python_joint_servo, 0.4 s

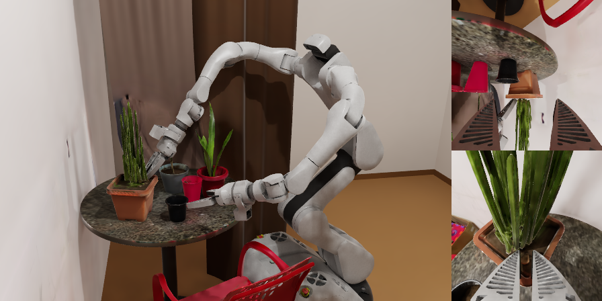R joints 58 -13 -145 -76 152 -6 -24, 754 -86 169, 63 8 -78, 13 -99 1, 22. L joints -32 68 132 -77 98 32 35, 616 220 171, 55 -75 -36, 80 59 0, 111. Camera 1030 1619 895, -33 -88 -34, -94 35 0
right.servo_j([1.017, -0.221, -2.529, -1.320, 2.659, -0.107, -0.427])
right.gripper.move(0.022)
left.servo_j([-0.562, 1.179, 2.300, -1.344, 1.708, 0.560, 0.615])
left.gripper.move(0.111)

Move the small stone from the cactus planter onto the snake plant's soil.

right.servo_j([1.030, -0.232, -2.525, -1.353, 2.665, -0.088, -0.439])
right.gripper.move(0.024)
left.gripper.move(0.112)
